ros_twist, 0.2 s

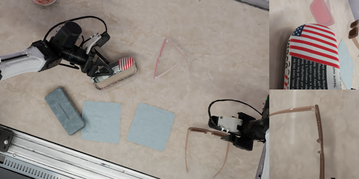R 257 -370 102, -21 39 -90, 98 7 -20, 31. L 350 65 57, 3 -88 -47, -45 -43 78, 74. Camera 165 -94 1125, 13 4 -99, 31 -95 0

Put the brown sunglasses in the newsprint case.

right_twist: {linear: {x: 0.011, y: 0.017, z: -0.119}, angular: {x: 0.00, y: -0.02, z: 0.00}}
right_gripper: {position: 0.031}
left_twist: {linear: {x: -0.012, y: 0.099, z: 0.075}, angular: {x: 0.08, y: -0.05, z: -0.06}}
left_gripper: {position: 0.075}
